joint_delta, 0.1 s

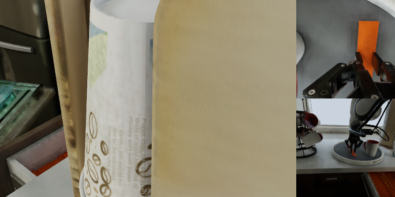R joints -3 25 19 -106 -10 131 41, 624 154 57, 0 2 -100, 38 93 2, 20. Camera 600 -618 483, -17 83 -53, 98 20 0

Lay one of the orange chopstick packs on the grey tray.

R508526492516481504501480
